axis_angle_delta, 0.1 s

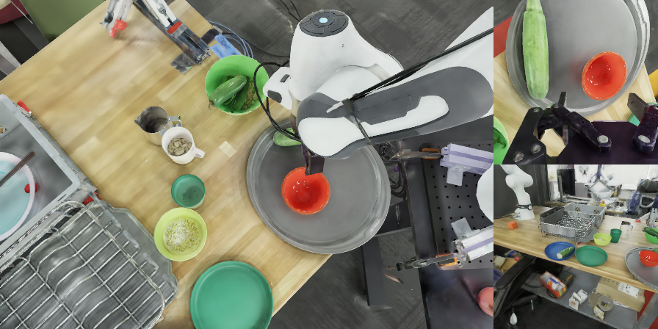R 451 -103 133, -4 31 -95, -13 94 31, 88. Camera 590 119 945, -2 -25 -97, -100 5 0

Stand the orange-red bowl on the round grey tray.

done
